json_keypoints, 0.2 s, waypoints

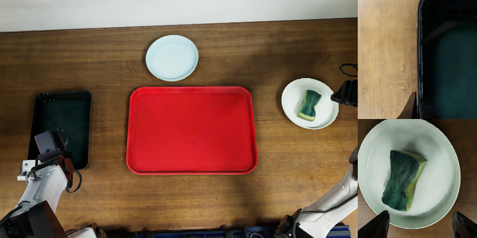R 379 -470 107, 29 25 -93, -15 -94 -30, 55. L 217 389 35, 17 41 -90, 98 2 20, 3. Camera 21 21 916, 37 0 -93, -4 -100 -2
{"right": {"points": [345.0, -499.4, 218.2, 385.0, -434.0, 118.4, 373.7, -505.0, 95.9]}, "left": {"points": [195.9, 339.6, 142.5, 227.9, 389.0, 37.2, 205.3, 388.5, 32.7]}}

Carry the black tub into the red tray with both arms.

{"right": {"points": [342.6, -456.9, 230.8, 386.0, -390.6, 133.0, 378.6, -462.7, 110.3]}, "left": {"points": [191.9, 351.2, 144.0, 227.1, 398.3, 38.9, 207.6, 399.8, 34.9]}}
